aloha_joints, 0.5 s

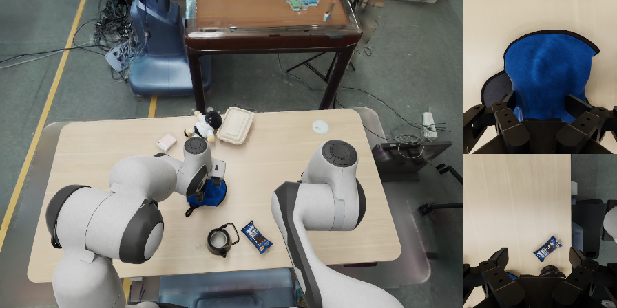R joints 0 -41 1 -153 0 113 45, 335 -241 318, 2 0 -100, -100 -2 -2, 85. L joints -12 21 -6 -134 5 154 29, 491 89 45, 0 0 -100, -99 10 0, 70. Camera 35 -40 1173, 47 2 -88, 4 -100 0
[-0.217, 0.359, -0.099, -2.336, 0.086, 2.695, 0.508, 0.82, 0.003, -0.714, 0.020, -2.666, 0.008, 1.973, 0.784, 1.00]

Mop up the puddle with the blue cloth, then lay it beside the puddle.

[-0.250, 0.338, -0.112, -2.310, 0.082, 2.643, 0.465, 0.82, 0.003, -0.714, 0.020, -2.666, 0.008, 1.973, 0.784, 1.00]
